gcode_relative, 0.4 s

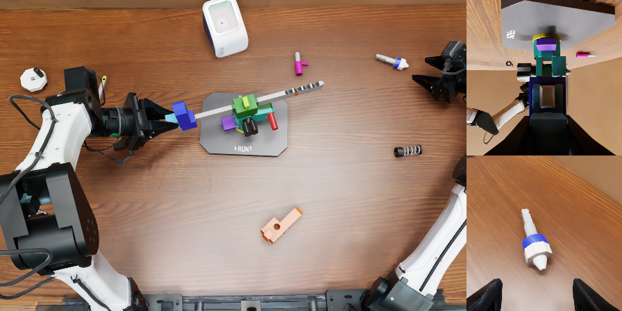R 539 -436 44, 61 63 -47, 76 -63 15, 51. L 381 167 129, 20 -87 -46, 98 22 2, 21. Camera 49 44 896, 31 -1 -95, -2 -100 0

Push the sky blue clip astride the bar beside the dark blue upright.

T1 G91 G1 X0.0 Y0.0 Z0.0 A0.0 B0.0 C0.0 S51.9
T2 G91 G1 X-2.5 Y2.3 Z-11.4 A1.8 B1.5 C0.2 S0.0
